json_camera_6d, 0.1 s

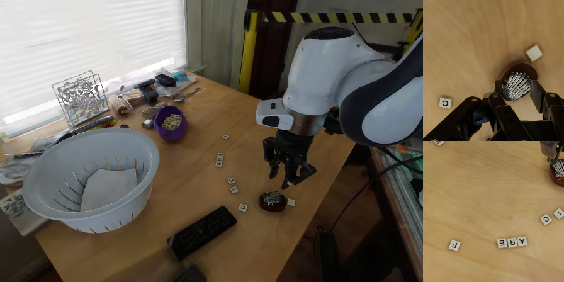R 169 96 582, -4 77 63, 56 54 -63, 38. Camera 516, 2 -77 -64
{"arm": {"position": [0.169, 0.096, 0.582], "rotation": [0.829, -0.324, 0.456, 0.558, 0.543, -0.627], "gripper": 0.038}}

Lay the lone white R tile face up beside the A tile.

{"arm": {"position": [0.185, 0.101, 0.578], "rotation": [0.937, -0.199, 0.289, 0.349, 0.611, -0.711], "gripper": 0.054}}
